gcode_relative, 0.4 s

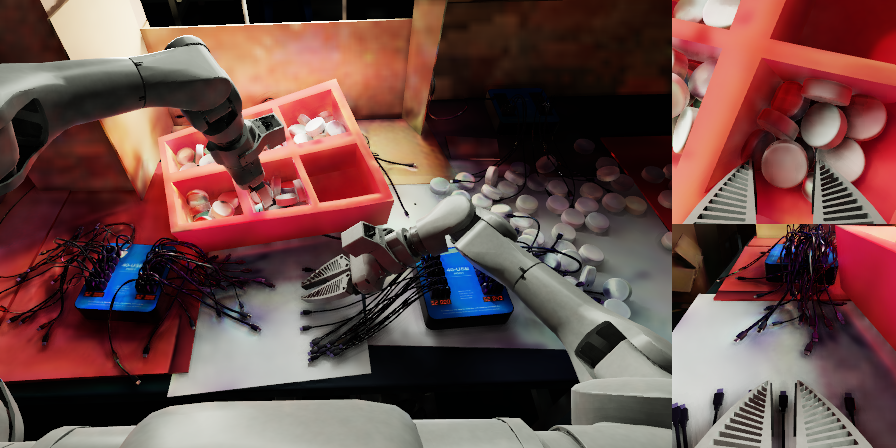R 450 28 27, -3 81 -58, 100 4 0, 21. L 661 137 108, 34 -4 -94, -79 -56 -26, 58. Camera -34 -32 801, 65 0 -76, -2 -100 -2

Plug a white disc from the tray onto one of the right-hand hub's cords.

T1 G91 G1 X-1.2 Y1.3 Z-5.9 A0.0 B0.0 C0.0 S21.3
T2 G91 G1 X3.3 Y-0.9 Z-8.5 A0.0 B0.0 C0.0 S58.3
